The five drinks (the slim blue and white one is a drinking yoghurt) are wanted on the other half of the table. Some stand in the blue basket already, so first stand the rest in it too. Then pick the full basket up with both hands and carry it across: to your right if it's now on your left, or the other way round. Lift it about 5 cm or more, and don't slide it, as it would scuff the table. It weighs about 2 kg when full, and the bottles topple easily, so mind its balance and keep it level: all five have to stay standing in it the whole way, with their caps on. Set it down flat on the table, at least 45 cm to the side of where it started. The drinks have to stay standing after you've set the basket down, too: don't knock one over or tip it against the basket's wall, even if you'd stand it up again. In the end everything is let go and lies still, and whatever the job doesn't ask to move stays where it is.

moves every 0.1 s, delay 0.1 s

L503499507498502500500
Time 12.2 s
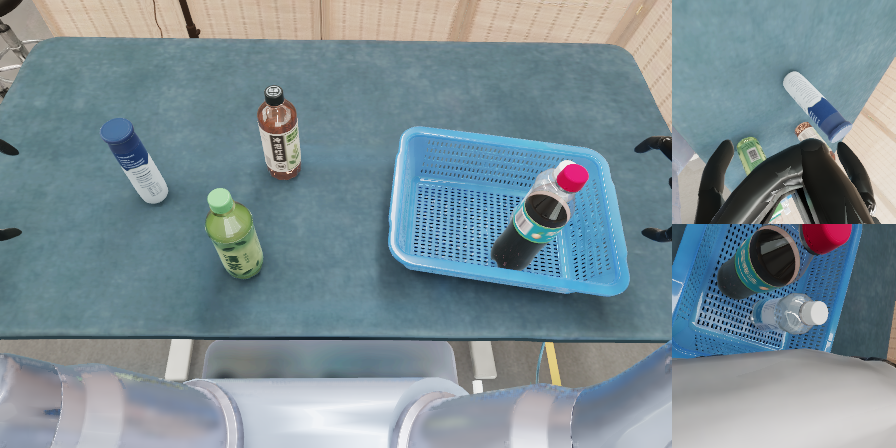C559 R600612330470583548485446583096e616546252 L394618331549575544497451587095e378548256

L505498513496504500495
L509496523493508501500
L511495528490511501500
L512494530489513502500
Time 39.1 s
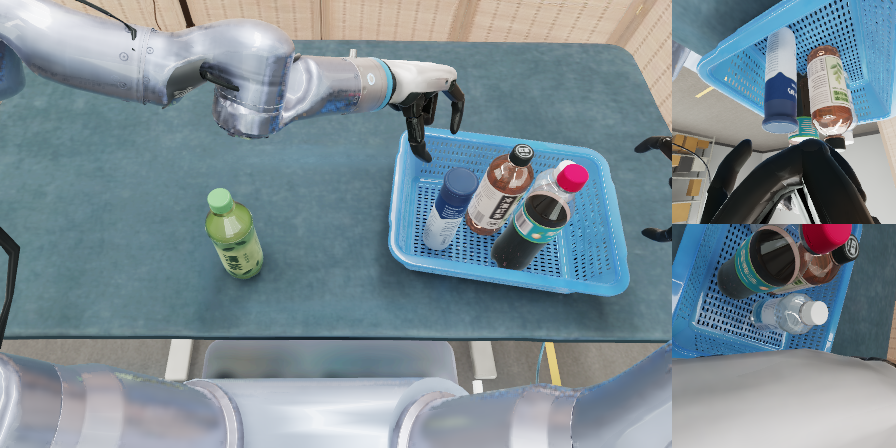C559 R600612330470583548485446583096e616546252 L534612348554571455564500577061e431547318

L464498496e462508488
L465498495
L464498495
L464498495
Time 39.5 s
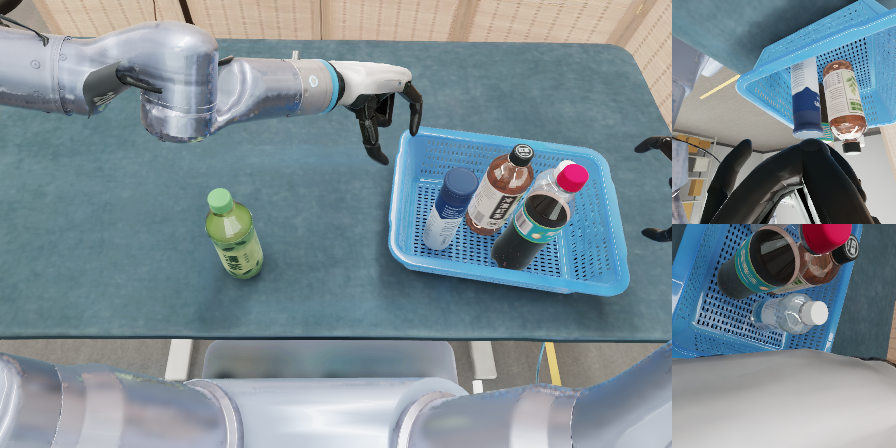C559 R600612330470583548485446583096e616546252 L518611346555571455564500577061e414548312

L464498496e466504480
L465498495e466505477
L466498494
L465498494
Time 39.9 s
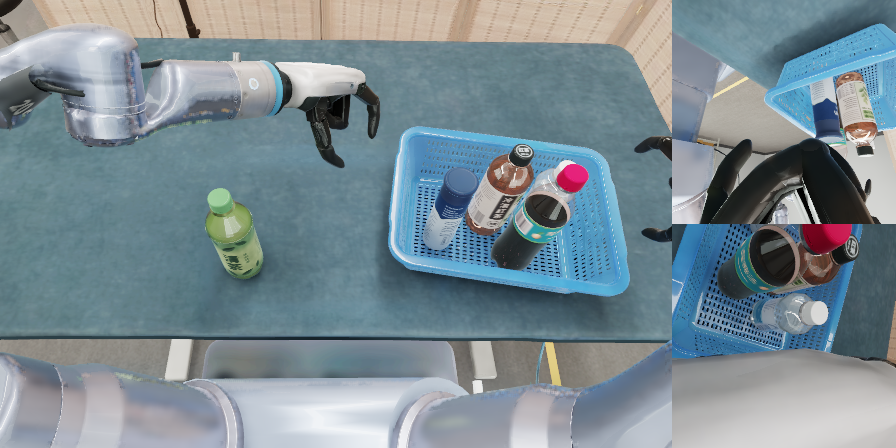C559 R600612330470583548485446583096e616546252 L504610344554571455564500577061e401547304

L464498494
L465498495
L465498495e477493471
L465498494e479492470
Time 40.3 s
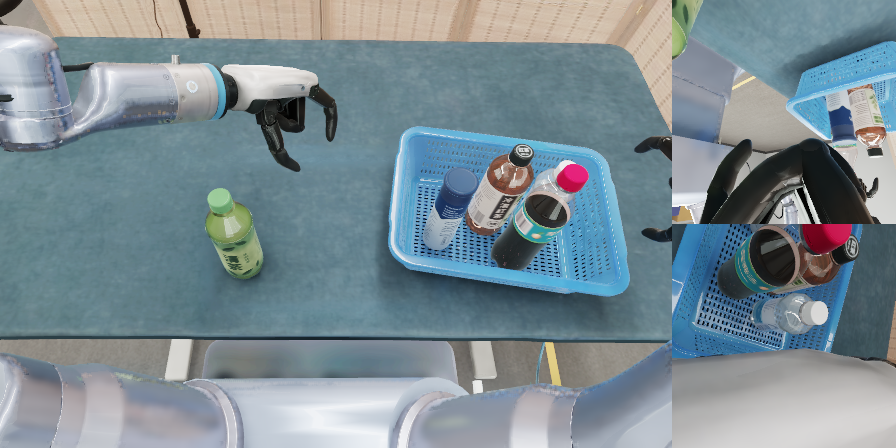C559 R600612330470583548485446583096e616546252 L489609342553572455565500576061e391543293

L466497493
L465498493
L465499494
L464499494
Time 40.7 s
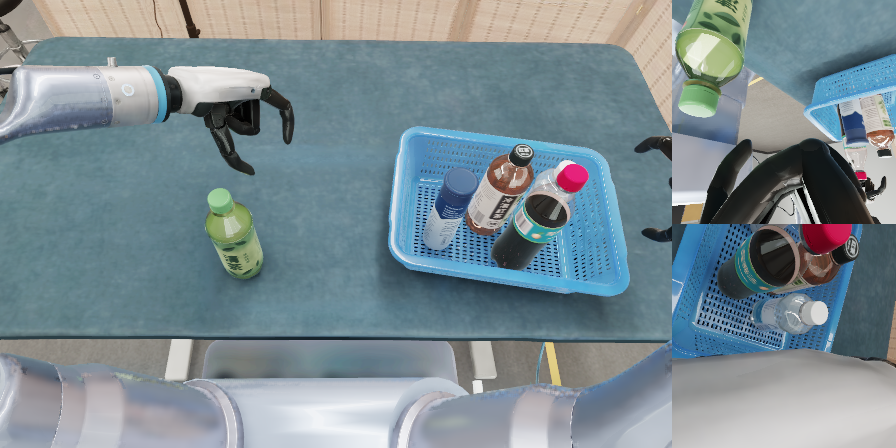C559 R600612330470583548485446583096e616546252 L477608340555571455564500577061e385538283

L466499494
L470501494
L478501495
L483502495
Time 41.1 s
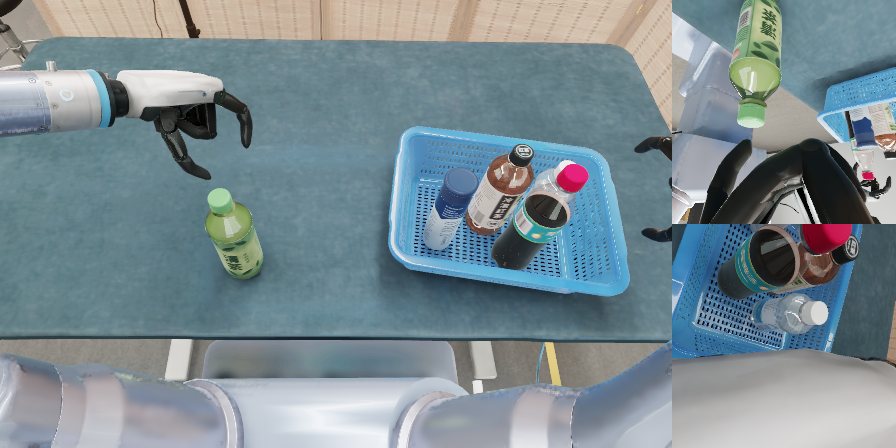C559 R600612330470583548485446583096e616546252 L464608338555571455564500577061e382533275

L485503494
L487504494
L489503496
L491502497
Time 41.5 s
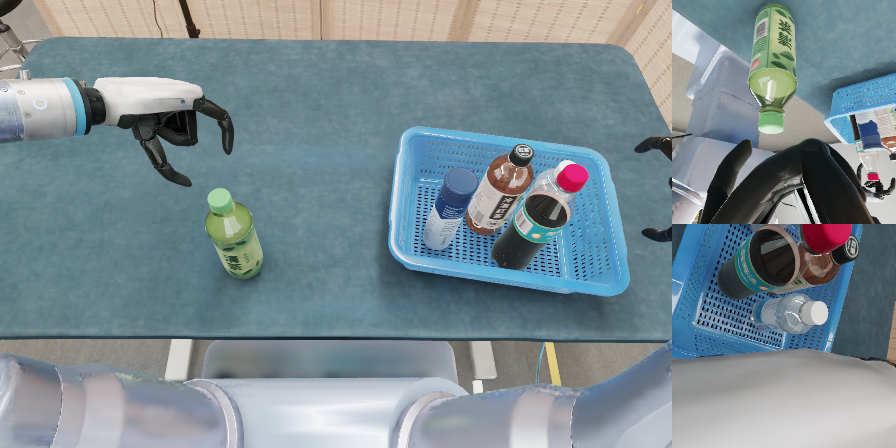C559 R600612330470583548485446583096e616546252 L459609336555570455564500577061e382532271

L494502498
L498504497
L499505495
L500506494
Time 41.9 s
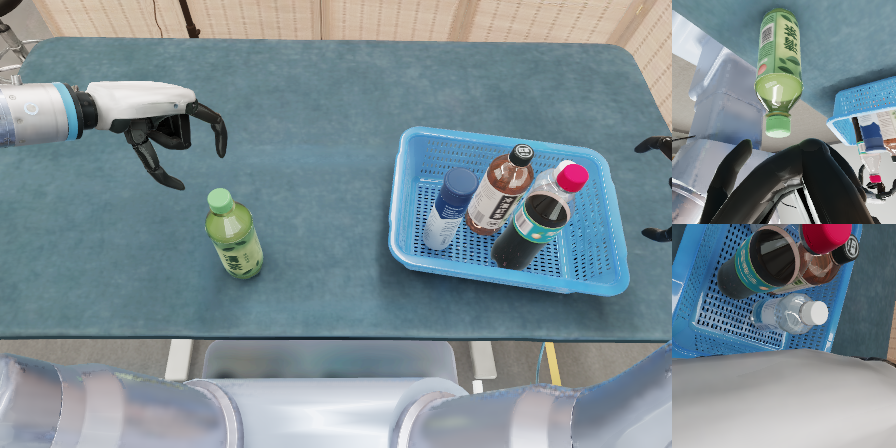C559 R600612330470583548485446583096e616546252 L457610334554571455564500577061e381532269

L500505496
L500503498
hold
hold
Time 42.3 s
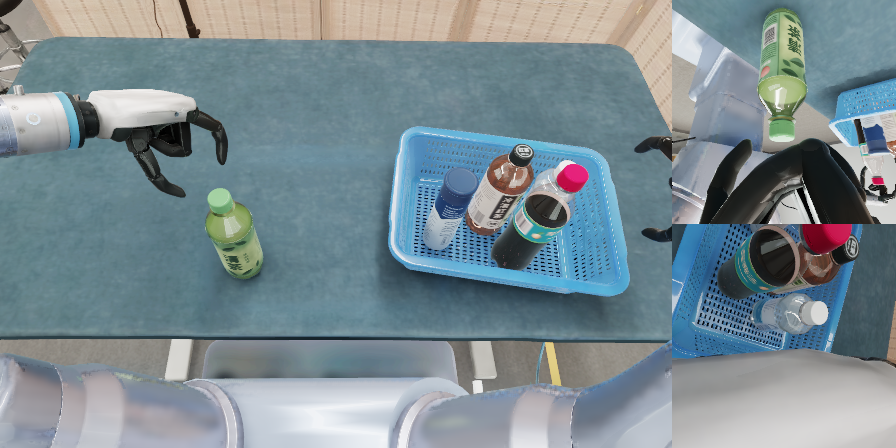C559 R600612330470583548485446583096e616546252 L457611333555571455564500577061e381534268

hold
L506508494
L512515489
L512515489
L509513492
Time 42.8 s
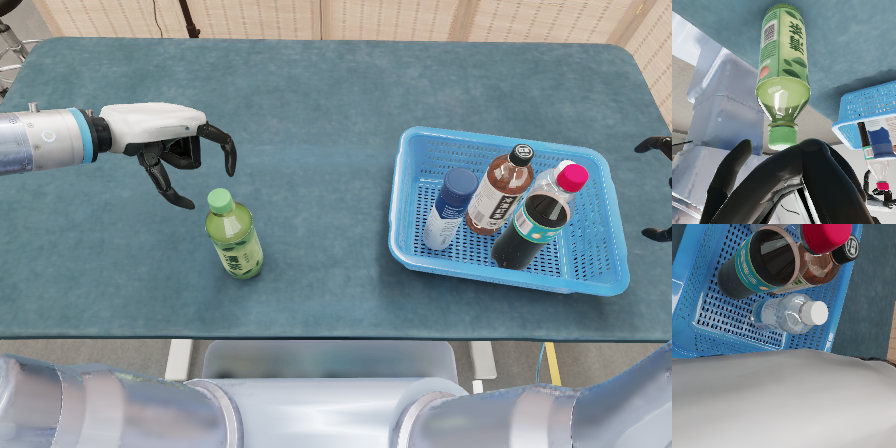C559 R600612330470583548485446583096e616546252 L460615331554571455564500577061e380538268

L507510494
L506507494
L503504497500499500460
L501502499500499500460
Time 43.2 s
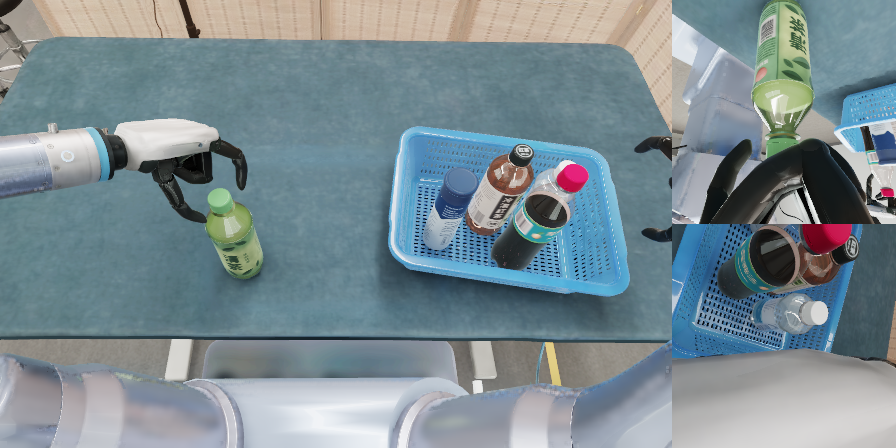C559 R600612330470583548485446583096e616546252 L463619328555571455563500577042e379543267

L500500500500500500462
L500500500500500500477e501496503
L500500500500500500477
L500500500498499499477
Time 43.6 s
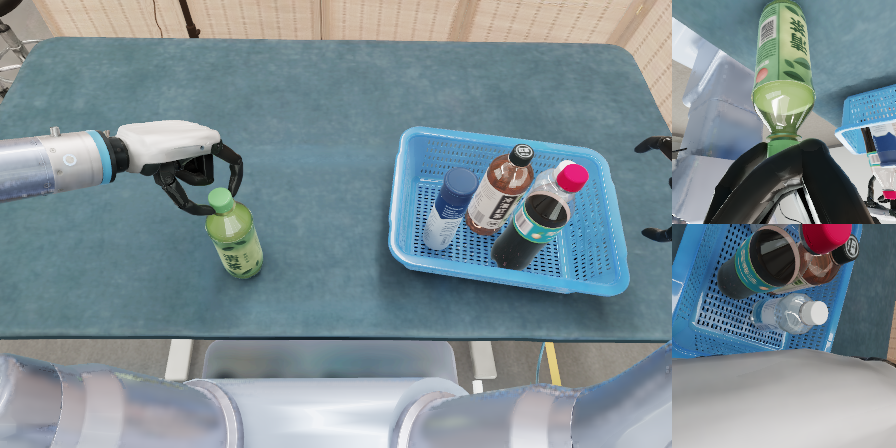C559 R600612330470583548485446583096e616546252 L463619328554571456564499577029e379543266

L500496500
L500492500
L502483500
L503476500
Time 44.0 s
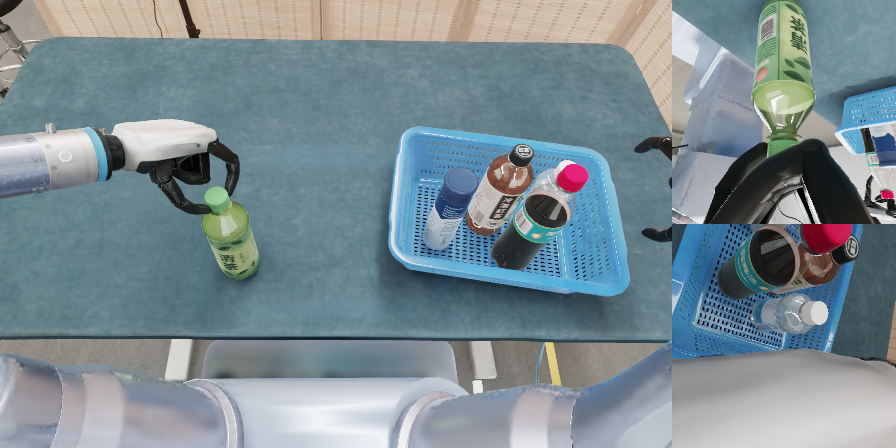C559 R600612330470583548485446583096e616546252 L462617328554571455563501578029e379541267

L503484500
L503493500
L504497500
L504497500
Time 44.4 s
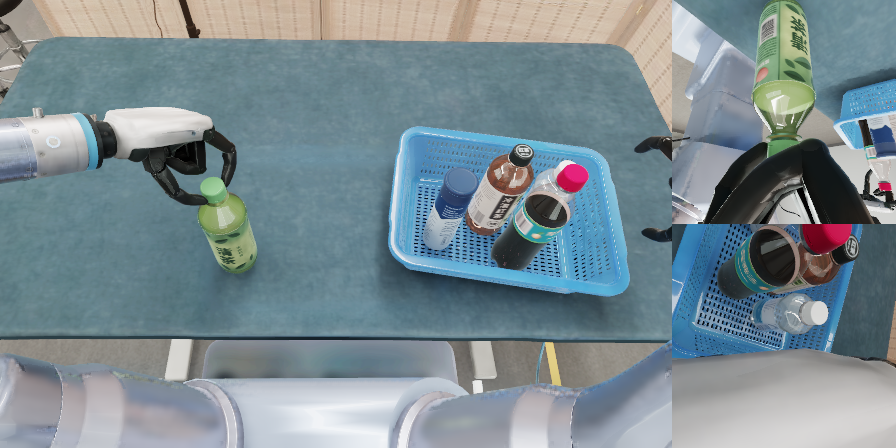C559 R600612330470583548485446583096e616546252 L462613328554571455563501577028e380537266

L504497500
L503497500
L503498499
hold
hold
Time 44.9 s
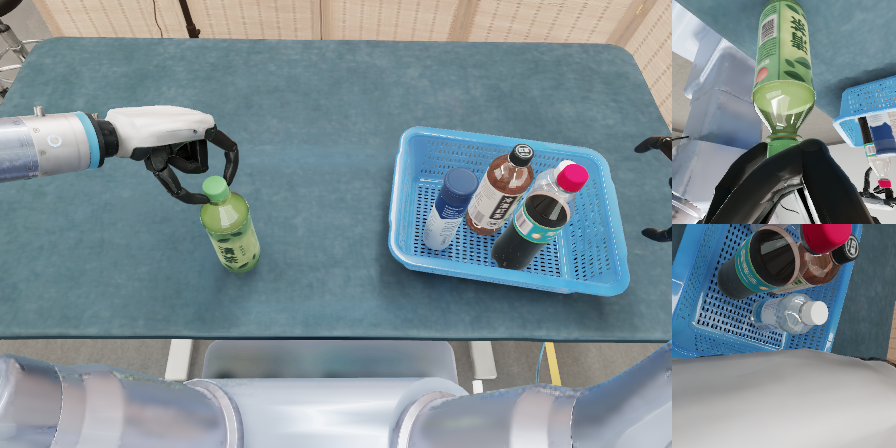C559 R600612330470583548485446583096e616546252 L463613328554571455563500577028e380536267

hold
hold
L507492506
L514485511
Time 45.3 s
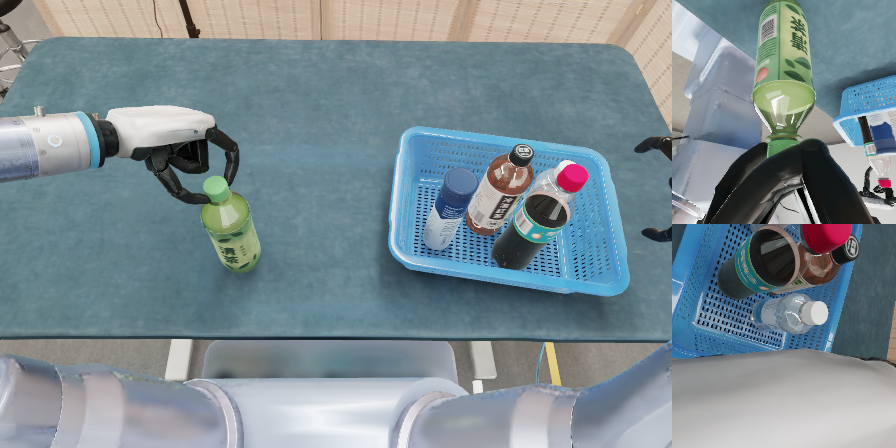C559 R600612330470583548485446583096e616546252 L464612329555571455563501578028e381535269

L524475517
L528470521
L531466523
L531467522
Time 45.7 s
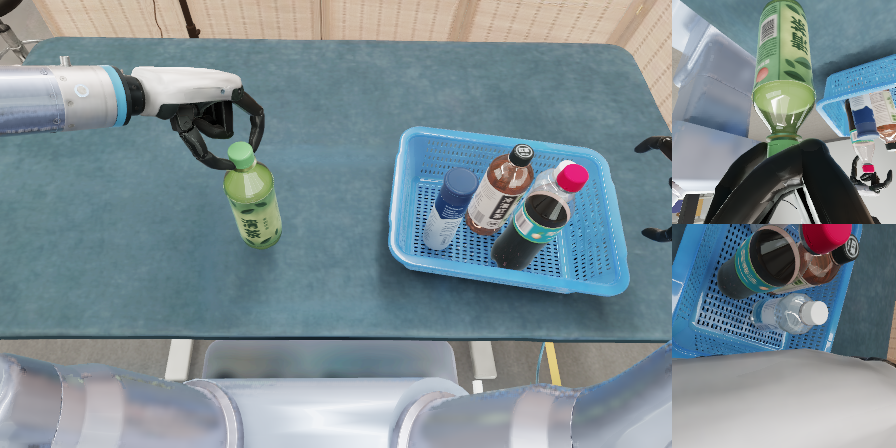C559 R600612330470583548485446583096e616546252 L473602335555570455563500577028e384530277

L531469524
L531470525
L529478523
L527486521
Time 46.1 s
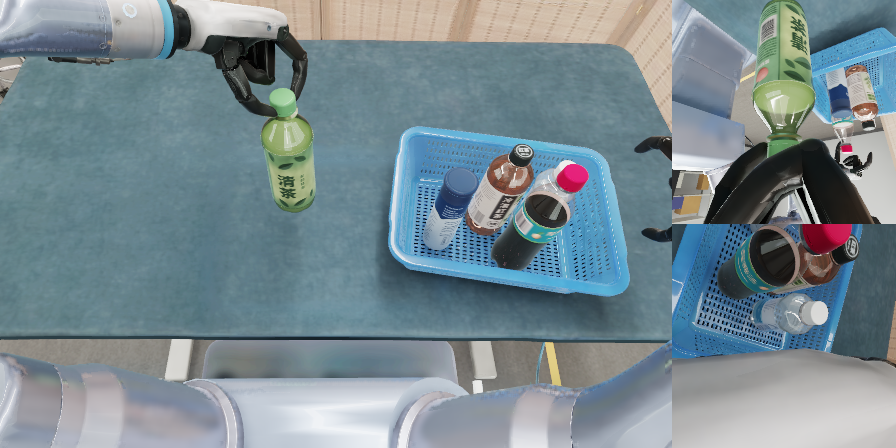C559 R600612330470583548485446583096e616546252 L487590345555570455564500577028e394521289

L529495516
L532498512
L534499509
L534498510
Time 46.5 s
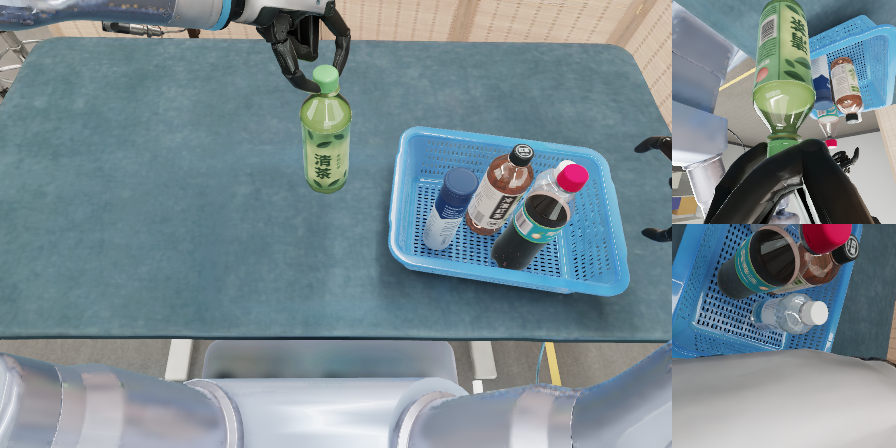C559 R600612330470583548485446583096e616546252 L499587350554571455564500577028e402521299

L534499509
L534499508e523515522
L534499508e525513520
L535498507
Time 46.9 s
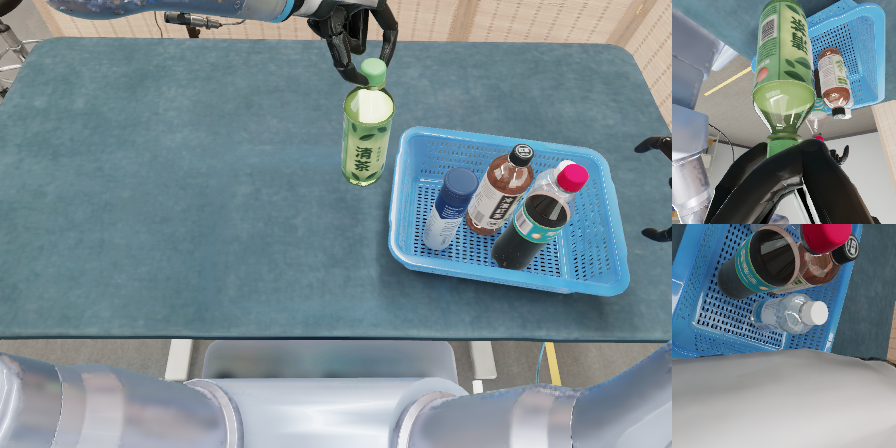C559 R600612330470583548485446583096e616546252 L513587353554571455564500577028e412525308

L535499507
L534499508
L533500508
L533500507
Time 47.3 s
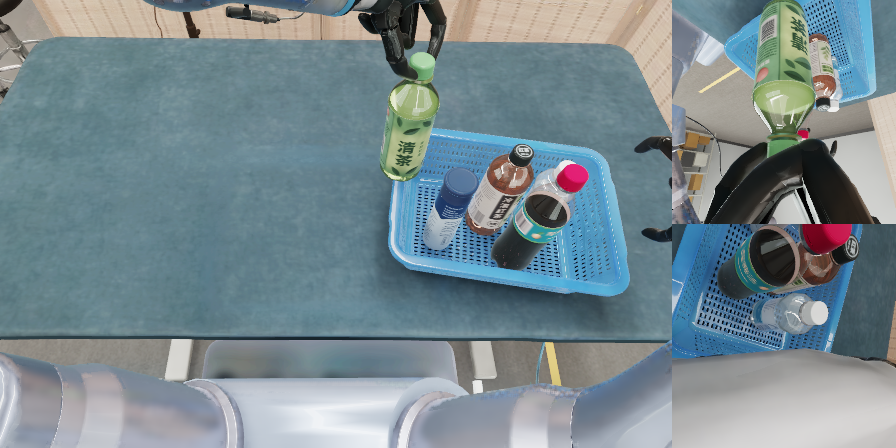C559 R600612330470583548485446583096e616546252 L528587356555570455564500577028e425528314

L533505507
L533508507
L528516506
L524521506
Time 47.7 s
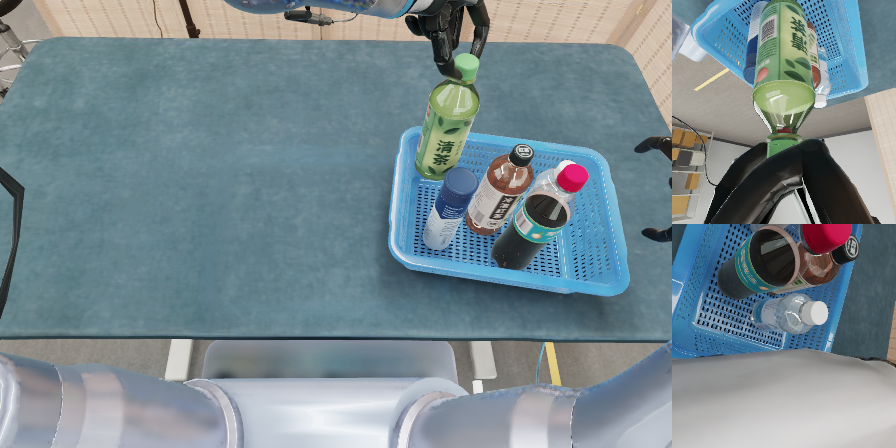C559 R600612330470583548485446583096e616546252 L541590358555570454564500577028e437532318

L516528505
L510531504
L504532503
L499529504
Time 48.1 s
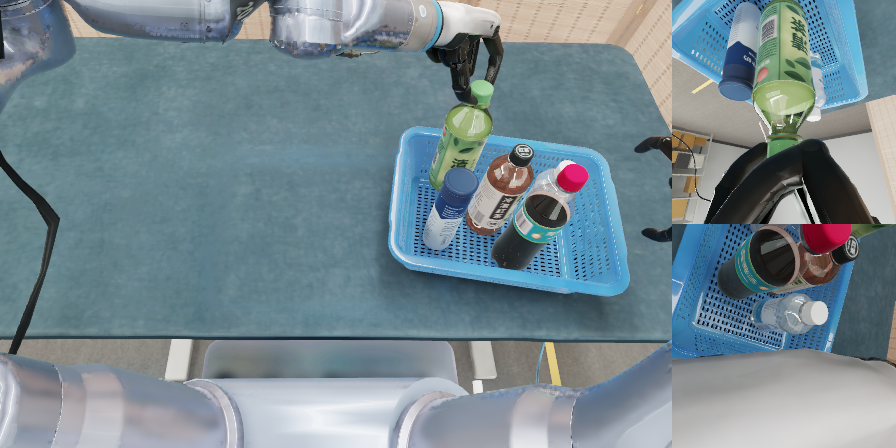C559 R600612330470583548485446583096e616546252 L548602359554570454564501577028e444542319

L498520504
L499515504
L499513504
L498512503
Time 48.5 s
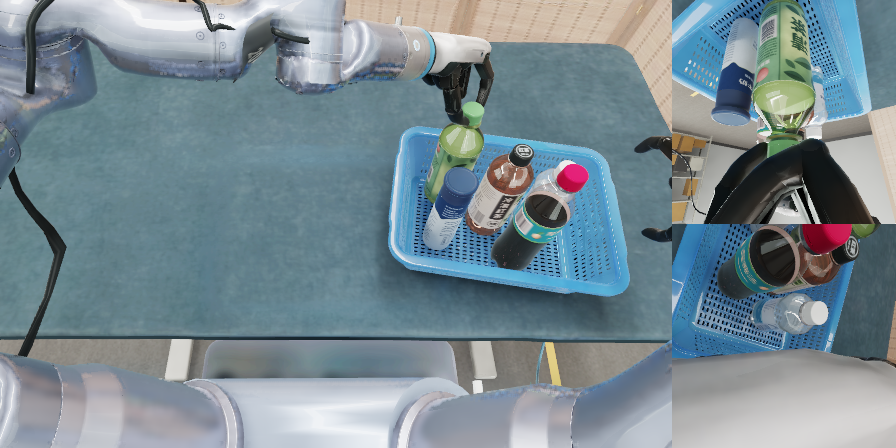C559 R600612330470583548485446583096e616546252 L548611359554571454564501577028e445549319

L498510503
L499507503
L499503503
L499503504
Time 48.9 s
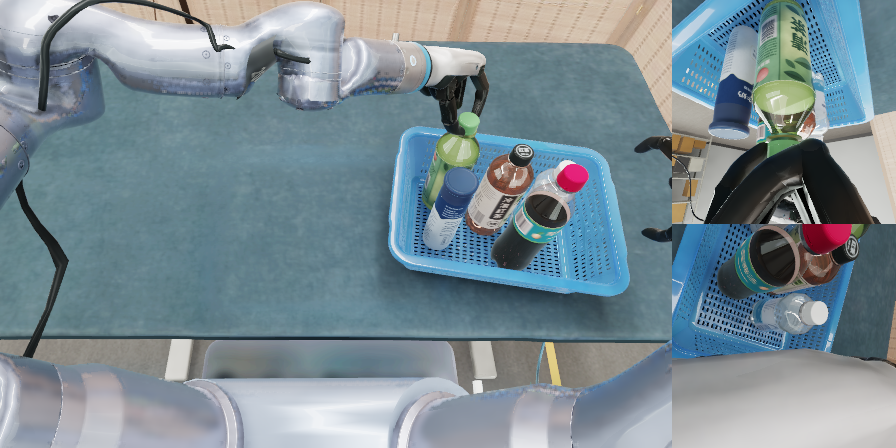C559 R600612330470583548485446583096e616546252 L548615359554571454564501577028e445553319

L499505504
L498507503
L499506503
L499503503
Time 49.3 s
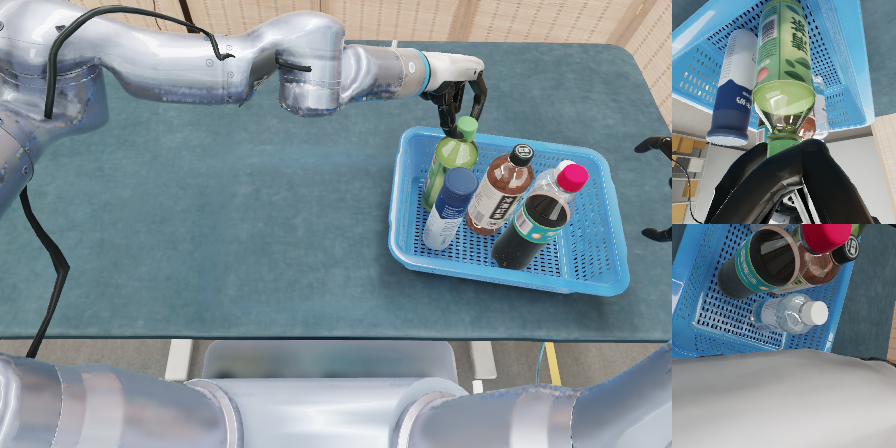C559 R600612330470583548485446583096e616546252 L548617359554571454564500577028e445555318

L498501503
L497501503
L497501503
L498501503
L498501502
L498501502
L498501502
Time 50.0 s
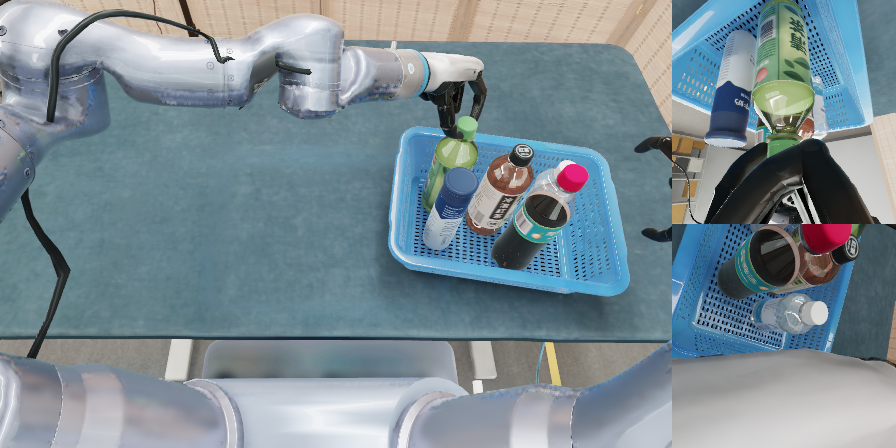C559 R600612330470583548485446583096e616546252 L548617359555570455564500577028e445556318

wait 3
L499501501500500500530
L499501500500500500530
L499501500500500500518
L502499498500500500505
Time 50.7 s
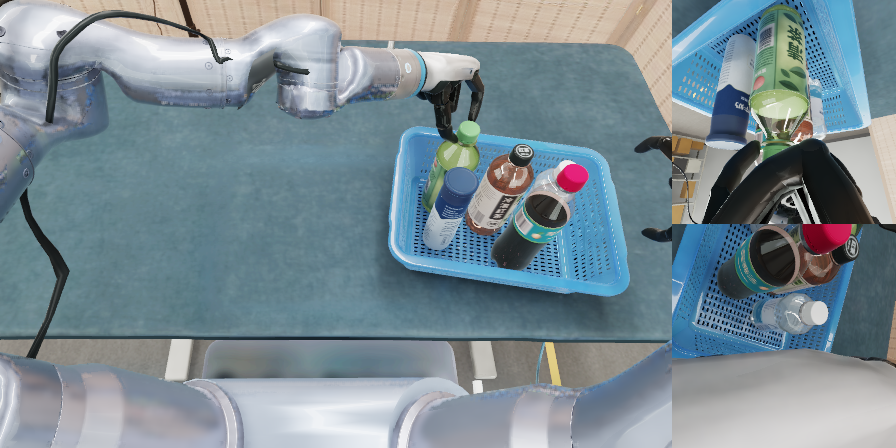C559 R600612330470583548485446583096e616546252 L547618360555571455563500577045e445556318

L503499497
L503498498
L502499499
R503503501499500501500 L497493502
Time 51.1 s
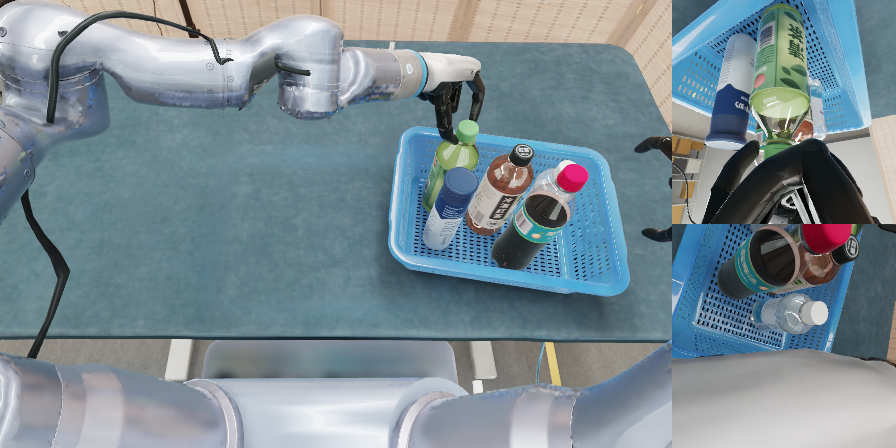C559 R600612330470583548485446583096e616546252 L548618360555571455563500577046e445556318

R506506501498500503500 L492488505500499498500
R510511502496501505500 L482483506499499496540
R512515503494502506500 L473483506497500495540
R513515503493502506500 L467488504494500493525
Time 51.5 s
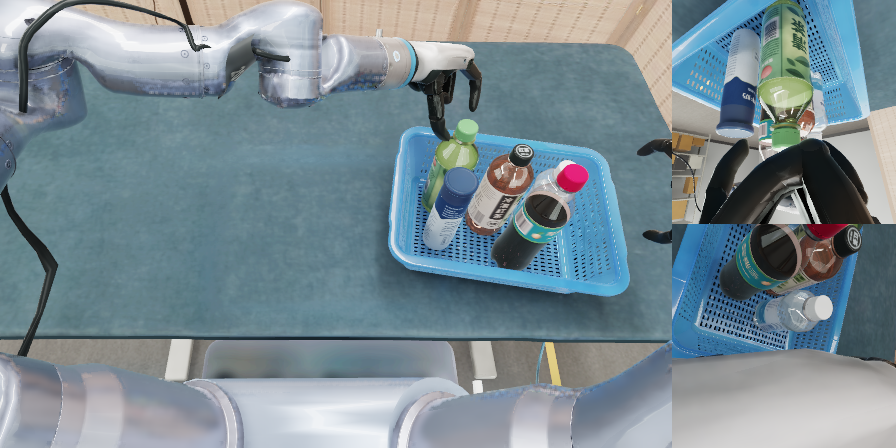C559 R603615330465582545489449585096e616546253 L543612361557568454563498577074e439554318

R512514502493501507500 L465495498492501491511
R512513502493501507500 L465502494490501489506
R513513502493501506500 L467505492489501487500
R512512502493501506500 L471508491488501486500
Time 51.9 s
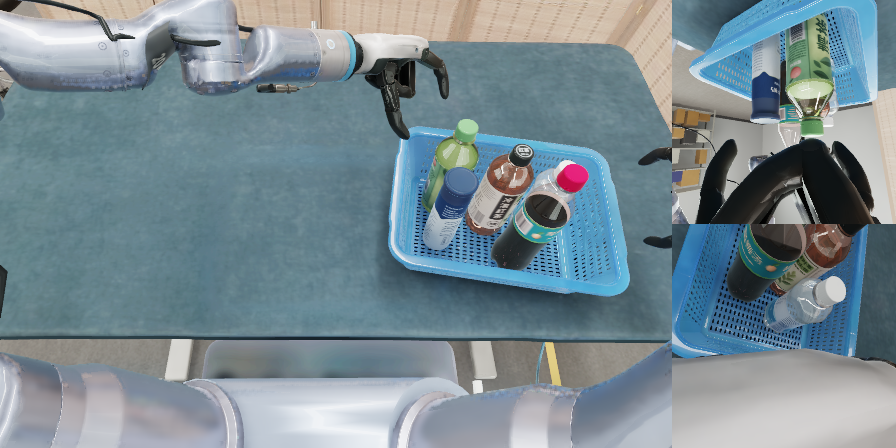C559 R607620331456582537496457590096e616546255 L530610360565553446565498576089e424553316

R512512502493502506500 L475508494489500485500
R512511503493502507500 L479509495490500485500
R512511502493501507500 L482511494491500484500
R512512502493501506500 L483514494492499483500
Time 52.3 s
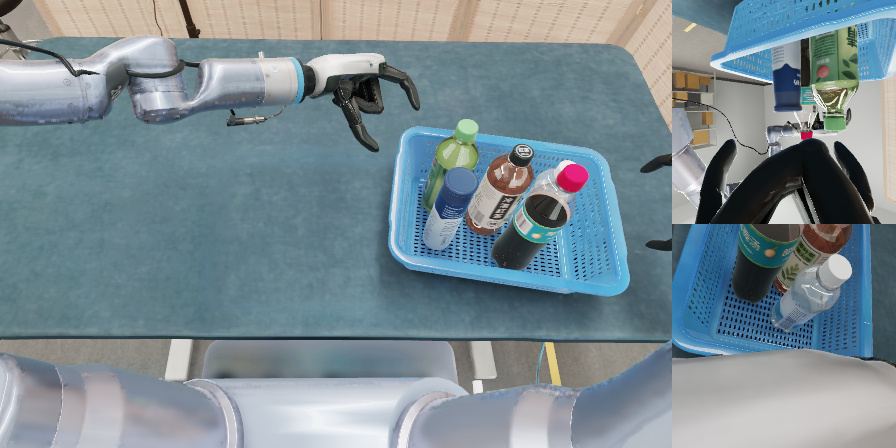C559 R612625332446579530504467594096e616545258 L519614357574526438565495576089e415562310

R510512502493501506500 L483517494492497483500
R509513502493501507500 L485519494494493485500
R509513502493501507500 L488519495495490486500
R509514502493500507500 L491517498496486488500
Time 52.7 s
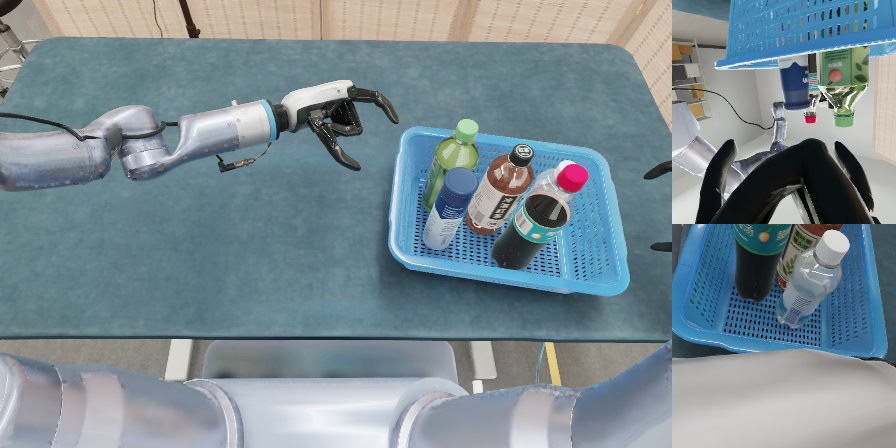C559 R616630333438575523510478597096e616547261 L514621354583503444556488582089e414577301

R508514502494500507500 L493516499498484490500
R508516502493501506500 L495516499497482493500
R507516502493501506500 L495518500497481497500
R507517502493500506500 L496521499495482501500e507530456
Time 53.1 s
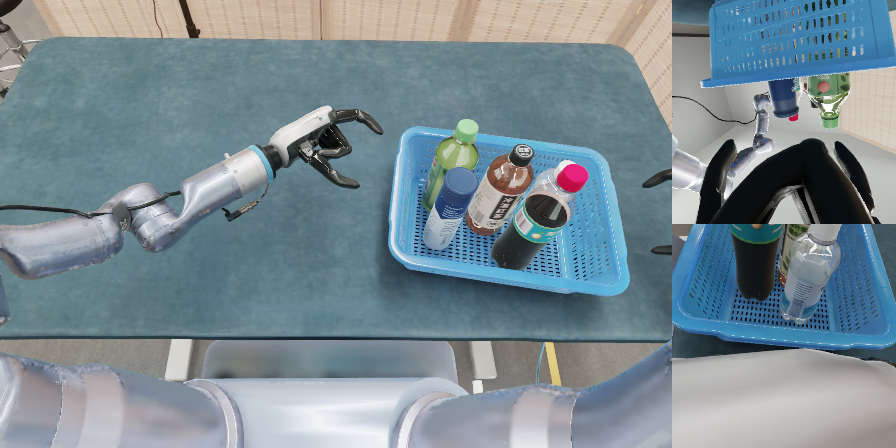C559 R619635334431570519513487598096e615550264 L512628354593496462537484592089e414592287

R506519502493500507500 L497525499494483505500e514528454
R503518502494500505500 L501524498493488509500
R501516501496500503500 L503521498494492511500
R500511500497500503500 L502513499496495507500
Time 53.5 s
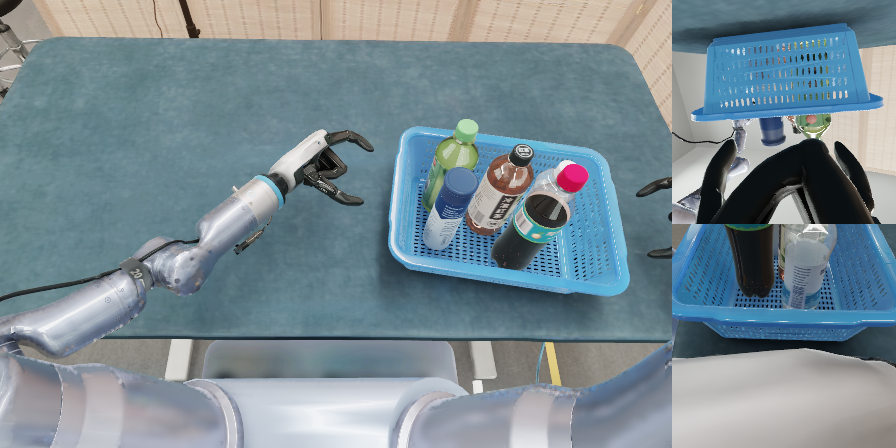C559 R621641335424564514515496599096e614556266 L512638353598508481520490597089e419602271

R499508500 L505511498495496505500
R498506501 L508510497495497506500
R498506500499500501500 L508508497495498505500e491487529
R499505500 L506507498495499504500e490484534
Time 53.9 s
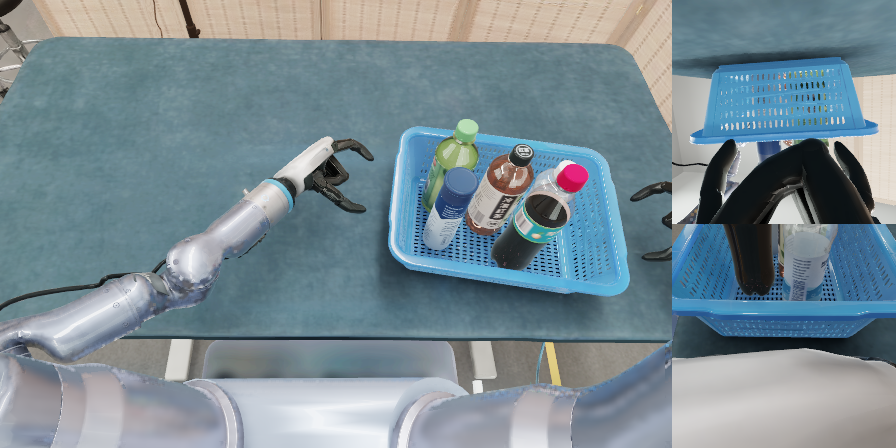C559 R621644335423562513515499599096e613559267 L513642353597520484517495598089e420603271

R499503500 L502506500499500505500
R498503500 L504503499499500504500
R498504500 L505505498499501505500
R498504500 L505505498499501505500e500487525
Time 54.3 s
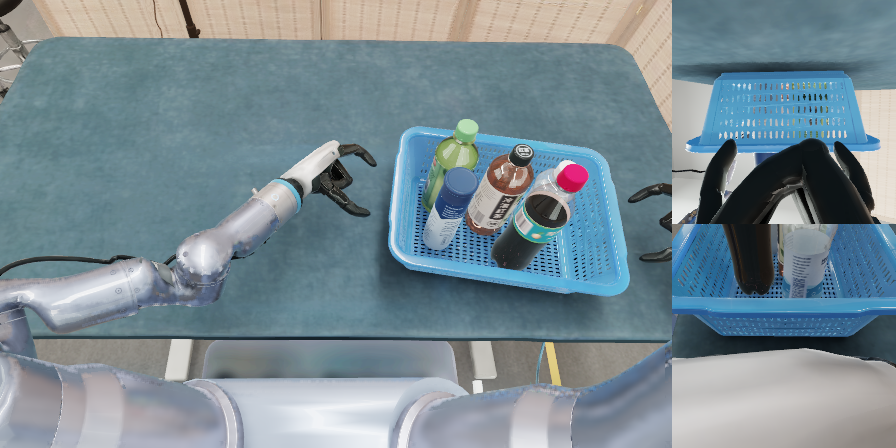C559 R621645335423562512515499599096e613560267 L515645352595526484517499599090e418598281

R499504500 L504506499500501506500e501486526
R499503500 L503503500501501504500
L502500499
hold
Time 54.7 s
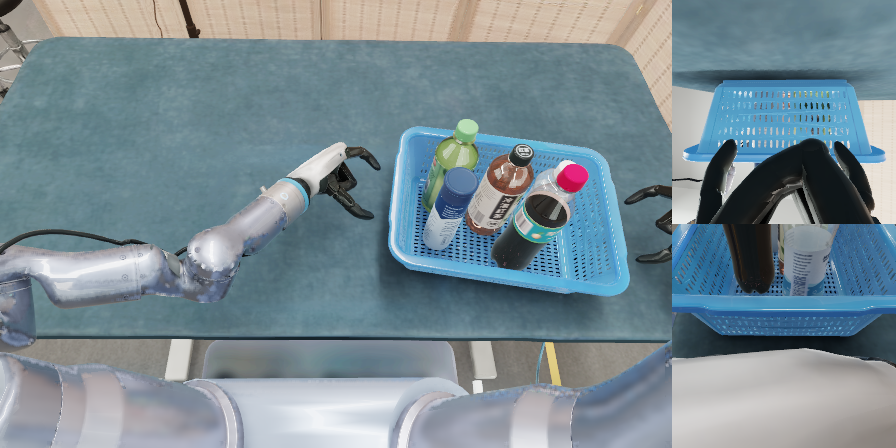C559 R620646335423562512515500599096e612561267 L516646352593532484517500598090e419595287

hold
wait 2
R489500503500500505500 L510501499499501495500
R479499505501500510500 L519501498498501490500
R477500505502499510500 L520503496498501491500
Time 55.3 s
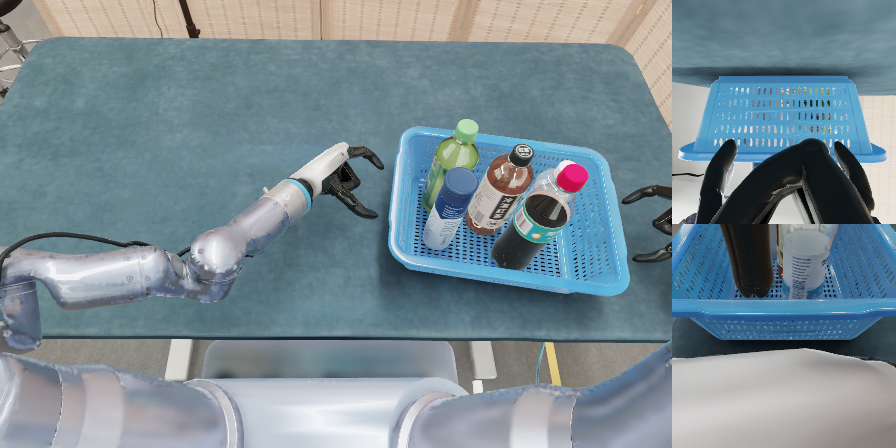C559 R618646336420558513516500599096e612562268 L519646352595526483518500598090e421596287

R481501503502499509500 L517502496499500493500e513502505
R488500503501499505500 L512501497500500496500e508495513
R492499501 L508500498
R496496501 L503497501
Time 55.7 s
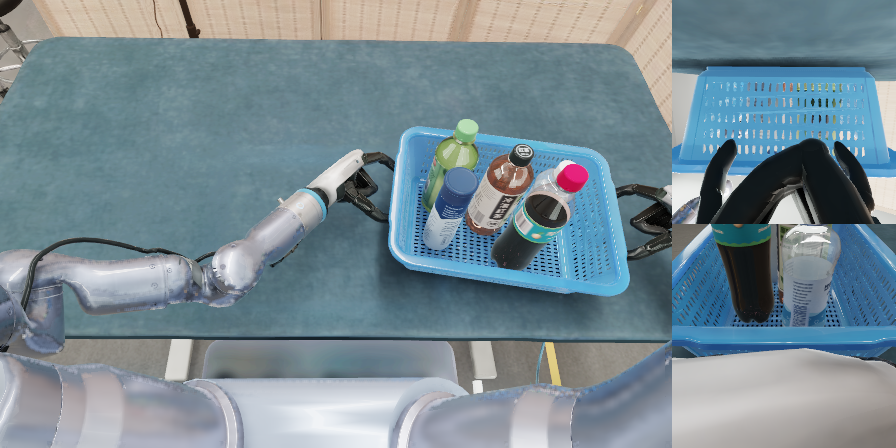C559 R610647337414550512514501599096e611564268 L525647350597517482518500598090e425597288

R499493502 L501496501
R500492502 L502494500e499490515
R499492502 L502494501e500488518
R497491503502501499500 L504493501502500501500
